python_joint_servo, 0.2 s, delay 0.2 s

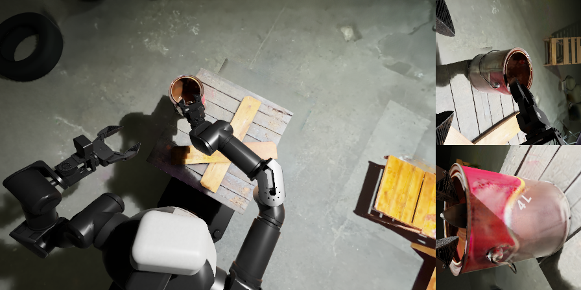R joints -88 -2 94 -77 77 -29 32, 539 251 196, 52 58 -63, -75 67 0, 46. L joints 43 28 96 -161 103 79 0, 271 345 301, 80 -19 -57, -24 -97 -1, 92. Camera 287 -27 1060, 13 6 -99, 45 -89 0
right.servo_j([-1.532, -0.033, 1.645, -1.338, 1.343, -0.501, 0.556])
right.gripper.move(0.046)
left.servo_j([0.751, 0.492, 1.678, -2.807, 1.805, 1.376, -0.003])
left.gripper.move(0.092)

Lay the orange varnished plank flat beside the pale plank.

right.servo_j([-1.589, -0.213, 1.549, -1.628, 1.203, -0.543, 0.725])
right.gripper.move(0.052)
